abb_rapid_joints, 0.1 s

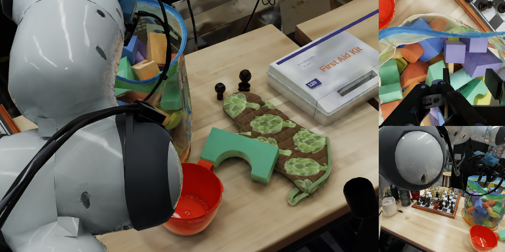R joints -16 18 -16 -74 14 92 11, 596 -268 300, 6 14 -99, 66 73 15, 50. Camera -211 13 934, 61 -36 -70, -51 -86 -1
MoveAbsJ [-15.8,18.3,-15.5,-74.1,14.2,91.6,11.0], vmax, fine, tool0;
g_MoveTo 50.1;

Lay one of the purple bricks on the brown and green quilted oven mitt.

MoveAbsJ [-16.4,21.7,-15.5,-73.1,15.4,91.2,11.9], vmax, fine, tool0;
g_MoveTo 51.1;
